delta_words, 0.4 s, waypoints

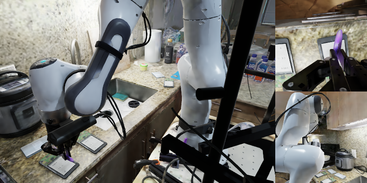R -251 497 459, -2 100 1, -64 -1 -77, 12. Camera 577, 0 47 88, 100 0 0

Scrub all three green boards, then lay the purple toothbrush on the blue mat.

R left 1 down 24 near 1 tipaway 0 close 12
